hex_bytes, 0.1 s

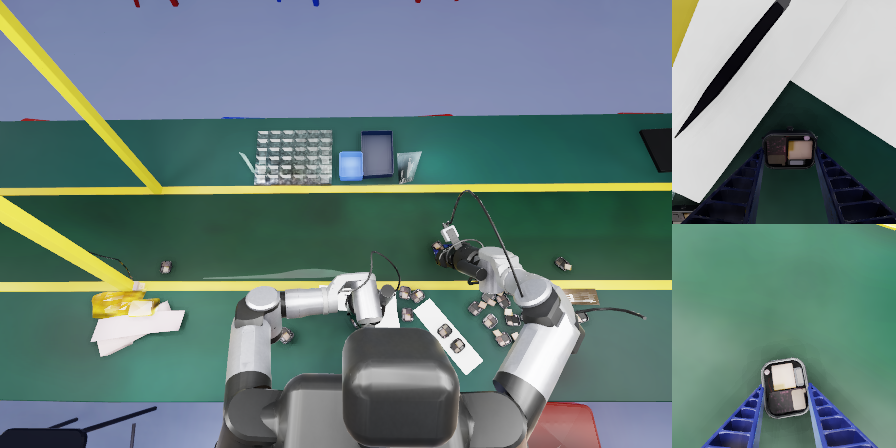R 338 1233 476, -29 77 57, 89 0 45, 37. L 44 1229 229, 0 100 -1, 52 0 -86, 44. Camera 1259, -2 91 42, 100 2 0

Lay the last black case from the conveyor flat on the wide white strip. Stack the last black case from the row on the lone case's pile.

7C27A3781800800800FFF77D7C17AD8027FA7DDFFF
